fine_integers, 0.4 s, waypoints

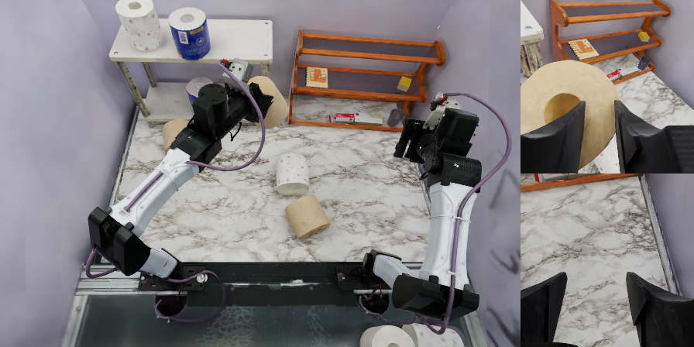R 286 -378 303, 78 -19 -59, -24 -97 0, 64. L 388 20 391, 79 -62 -3, -60 -77 23, 31. Camera -159 39 958, 49 -1 -87, -1 -100 0
28643,-37833,30275,26925,-3246,13623,6415,38780,1979,39132,18600,-4126,16629,3071

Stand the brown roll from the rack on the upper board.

28645,-37832,30265,26940,-3238,13603,6382,45459,7768,51462,15755,-3226,21475,0
